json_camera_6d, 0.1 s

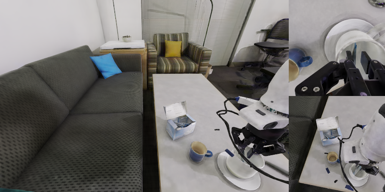R 367 205 421, 3 84 55, 82 30 -50, 22. Camera 511, -2 -84 -55
{"arm": {"position": [0.367, 0.205, 0.421], "rotation": [0.578, -0.460, 0.674, 0.815, 0.300, -0.495], "gripper": 0.022}}

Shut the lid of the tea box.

{"arm": {"position": [0.367, 0.205, 0.418], "rotation": [0.578, -0.459, 0.674, 0.815, 0.299, -0.496], "gripper": 0.025}}
